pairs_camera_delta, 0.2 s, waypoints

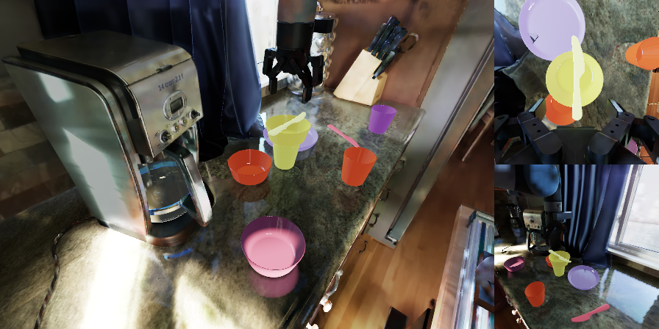R 100 -167 576, 1 80 59, 75 39 -54, 85. Camera 429, -1 -80 -60

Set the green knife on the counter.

position x=+0 y=+13 z=+10 rotation rx=+0.2 ry=+0.4 rz=+0.3 grip=-40
